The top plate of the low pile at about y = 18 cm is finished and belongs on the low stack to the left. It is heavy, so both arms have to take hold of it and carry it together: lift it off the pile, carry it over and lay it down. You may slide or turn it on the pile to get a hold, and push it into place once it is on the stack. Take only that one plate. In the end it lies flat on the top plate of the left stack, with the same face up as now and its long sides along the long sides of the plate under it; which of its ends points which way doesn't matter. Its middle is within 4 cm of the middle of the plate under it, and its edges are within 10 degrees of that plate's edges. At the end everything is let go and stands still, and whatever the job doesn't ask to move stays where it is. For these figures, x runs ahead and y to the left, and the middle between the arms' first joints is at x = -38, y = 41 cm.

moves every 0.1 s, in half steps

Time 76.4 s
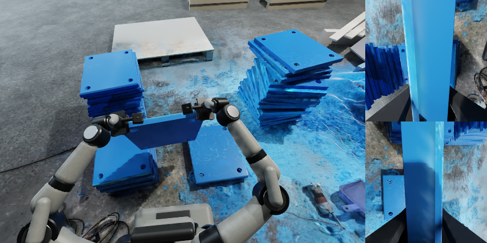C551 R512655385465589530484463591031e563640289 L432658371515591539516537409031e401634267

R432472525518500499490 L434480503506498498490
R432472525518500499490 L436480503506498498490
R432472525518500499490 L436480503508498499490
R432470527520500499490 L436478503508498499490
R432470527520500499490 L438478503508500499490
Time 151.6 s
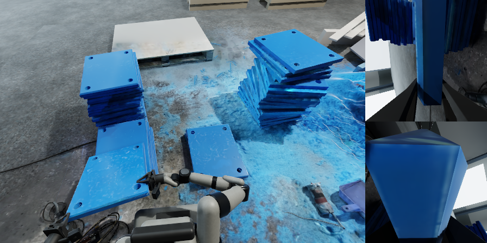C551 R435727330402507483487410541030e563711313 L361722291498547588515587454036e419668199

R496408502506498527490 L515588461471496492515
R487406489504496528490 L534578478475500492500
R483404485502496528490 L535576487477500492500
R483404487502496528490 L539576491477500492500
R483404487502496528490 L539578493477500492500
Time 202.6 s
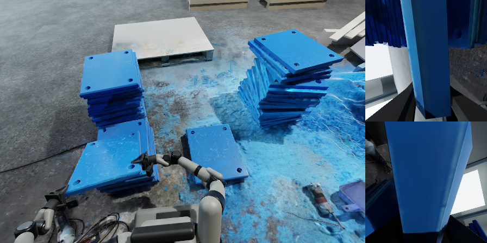C551 R421729358402501478491408538032e538720325 L344725326503549587505587451032e389656236

R507500543502510496490 L497474534512498499490
R507500541500510496490 L497474536512498499490
R507500541500510498490 L495474536510500499490
R505500540500510498490 L495472536510500499490
R507500541502508498490 L495472536510500499490
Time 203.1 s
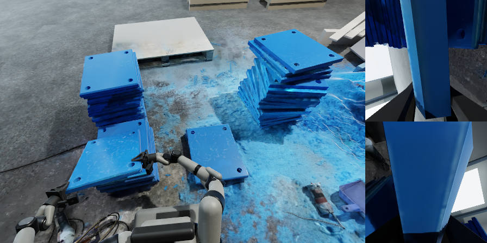C551 R421729361402501479491408538032e536720325 L343725330504549587504587451032e388655240

R507500539502508498490 L497474534512498499490
R507500541500510498490 L497474534512498497490
R507500539500510498490 L497474534512498497490
R507500539500508498490 L497472536512500497490
R507500539500508498490 L497472536512500499490
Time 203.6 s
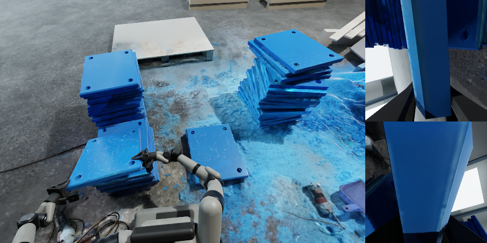C551 R420729364402501480491408538032e534719326 L343725333505549587504587451032e387655244

R509500541502510498490 L497472536512498499490
R509500539500510498490 L497472534512498499490
R509500539500510498490 L497472536512498497490
R507500539500508498490 L497472536512500497490
R509500539500508498490 L497472536512500497490
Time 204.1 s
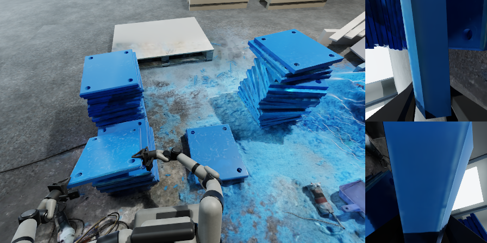C551 R420729367402501481492408538032e533719327 L342726336506549587503587451032e386656247

R509498539500508498490 L497472536512498499490
R509498539500508498490 L499472534512498499490
R509498539500508498490 L497472536510498497490
R507498537500510498490 L497472536510498497490
R507498537500510498490 L497472536512498497490
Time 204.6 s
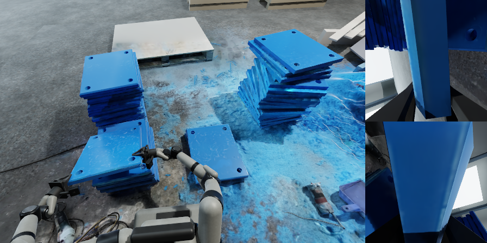C551 R420729370402501482492408538032e531719327 L342725340506549587503587451032e385656250

R509500537502508498490 L497474534512498499490
R509500537502508498490 L497472536512500499490
R509498537500508498490 L497472536512500497490
R509498537500508498490 L497472534512498497490
R509498537500508498490 L499472534512498497490e494504504
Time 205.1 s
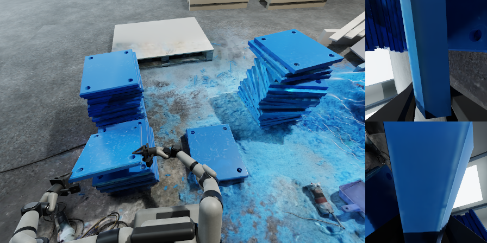C551 R420729373401501483492408538032e528718328 L342726344507549587502587451032e385656254

R509498537500508498490 L497472534510498499490e492504503
R500500500500500500490 L500500500500500500490
R500500500 L500500500
R504504500 L504500496
hold
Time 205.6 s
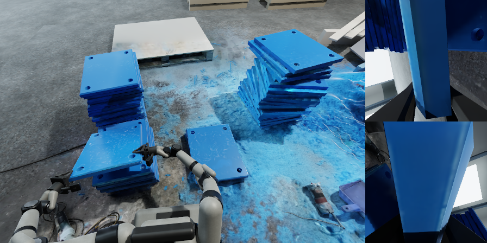C551 R420729374401501484492408538032e528718328 L341726345507550586501587450032e384657254

hold
R502502500500500500531
R502502502500500500531
R502504500500500498527
R497518490498498494507
R497522488498498494500
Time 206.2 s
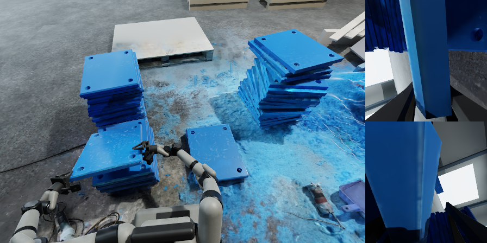C551 R421727375401499485495408538060e528717328 L342726345507550586502587450032e384657254

R497518490
R499512492 L500496502
R500510494
R504506496
R510502495
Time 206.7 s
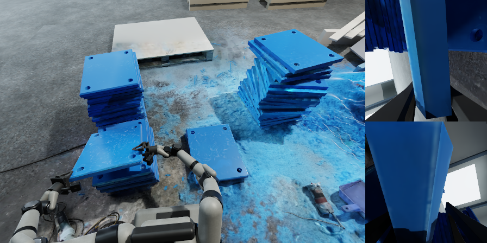C551 R421728374401501484493408537060e530717328 L342726345507550586502587450032e384657254

R513498489498500496500
R519494485496508494500
R525494482499514490500
R529488482501522488500
R531486486501528486500
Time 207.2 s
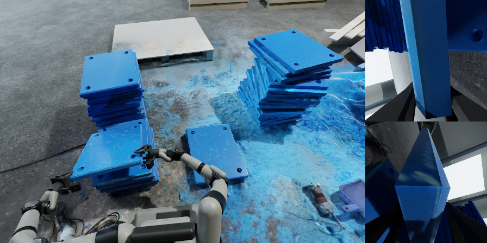C551 R425727369401509495490409540060e543715325 L342726345507550586502586450032e384657254

R527486482501534484500
R525488482501538482500
R521486482503540480500
R517486485506544478500
R509486489508546479500
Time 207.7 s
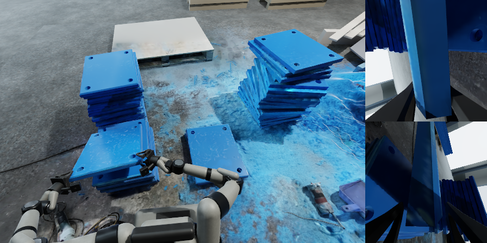C551 R430725365409527531488411543060e555707321 L342726345507550586502586450032e384657254

R503486488509544481500
R496486494509544483500
R486484493509542483500
R478484494509536485500
R474484496509532487500
